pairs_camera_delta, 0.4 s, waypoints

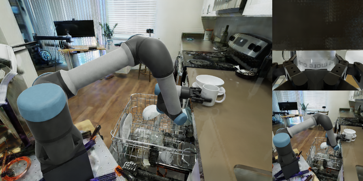R 409 32 744, 96 14 -23, 27 -47 84, 80. Camera 435, 1 -87 -49

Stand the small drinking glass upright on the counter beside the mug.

position x=-18 y=-4 z=+3 rotation rx=+0.0 ry=+0.0 rz=+0.1 grip=+5
